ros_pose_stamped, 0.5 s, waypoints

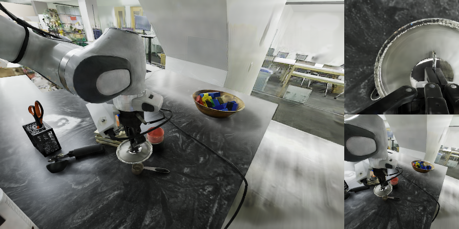R 561 -23 116, 3 2 -100, 39 92 3, 4. Camera 308 -288 474, 76 39 -52, 51 -86 9
pose: {position: {x: 0.5614, y: -0.0226, z: 0.1160}, orientation: {x: 0.201, y: 0.980, z: 0.011, w: 0.011}}
gripper: {position: 0.0035}

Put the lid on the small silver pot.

pose: {position: {x: 0.6276, y: 0.1210, z: 0.1560}, orientation: {x: 0.217, y: 0.976, z: 0.001, w: -0.002}}
gripper: {position: 0.0000}
